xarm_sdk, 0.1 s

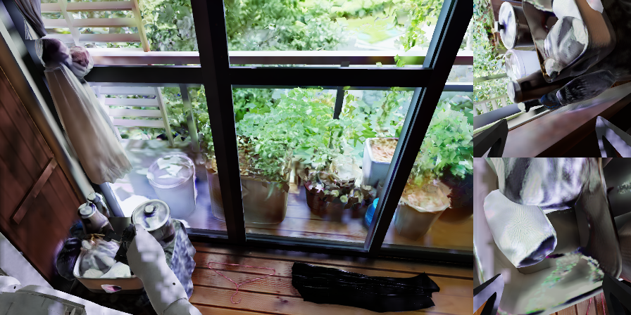R 430 -123 538, 17 47 -87, 98 -13 13, 87. L 256 203 662, 62 -44 -65, -58 29 -76, 76. Camera -215 -782 1713, 72 18 -67, 18 -98 -7
right.set_servo_cartesian([430.5, -123.0, 538.2, 171.7, -28.8, 86.5])
right.set_gripper_position(824)
left.set_servo_cartesian([256.1, 203.5, 662.1, -130.5, -4.4, -121.8])
left.set_gripper_position(721)

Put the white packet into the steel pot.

right.set_servo_cartesian([437.1, -116.9, 535.7, 173.8, -24.8, 92.4])
right.set_gripper_position(779)
left.set_servo_cartesian([257.0, 190.6, 653.2, -129.3, -6.1, -120.7])
